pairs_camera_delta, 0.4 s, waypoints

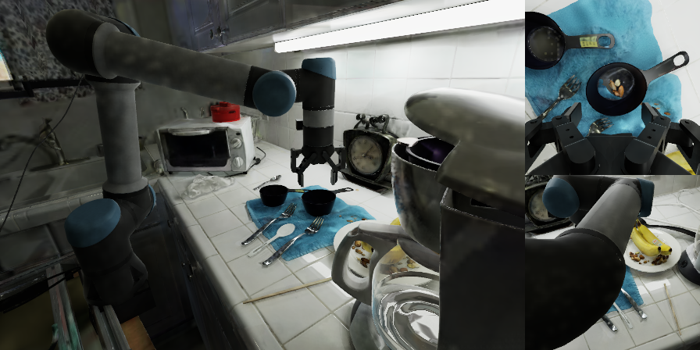R 147 18 698, 7 92 39, 100 -7 -1, 75. Camera 402, -8 -92 -39

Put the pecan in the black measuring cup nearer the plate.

position x=-11 y=-10 z=-26 rotation rx=+0.4 ry=+5.6 rz=+2.3 grip=+10
